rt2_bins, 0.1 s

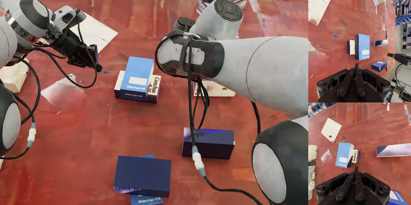R 640 -98 195, 27 27 -92, -2 -96 -29, 0. L 658 156 191, -1 -59 -81, -13 -80 59, 0. Camera -13 -47 953, 58 2 -82, 3 -100 0

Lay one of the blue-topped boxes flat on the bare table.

0 134 133 124 129 129 128 255 134 124 124 125 130 128 255
